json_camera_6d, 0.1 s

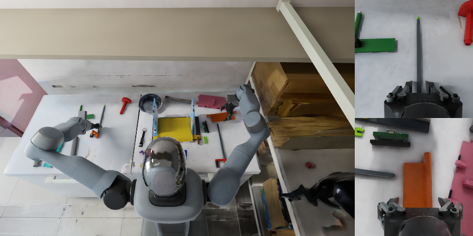R 345 -15 1407, -26 50 82, -16 -87 48, 90. L -577 67 1363, 3 10 99, 100 -7 -3, 31. Camera 1177, -1 -56 -83
{"right": {"position": [0.345, -0.015, 1.407], "rotation": [-0.952, 0.003, -0.305, -0.155, -0.865, 0.477], "gripper": 0.090}, "left": {"position": [-0.577, 0.067, 1.363], "rotation": [-0.067, -0.993, 0.100, 0.997, -0.070, -0.028], "gripper": 0.031}}

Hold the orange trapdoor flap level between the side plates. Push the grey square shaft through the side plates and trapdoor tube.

{"right": {"position": [0.347, -0.014, 1.407], "rotation": [-0.954, -0.002, -0.300, -0.148, -0.866, 0.477], "gripper": 0.050}, "left": {"position": [-0.577, 0.066, 1.364], "rotation": [-0.067, -0.993, 0.099, 0.997, -0.070, -0.028], "gripper": 0.000}}
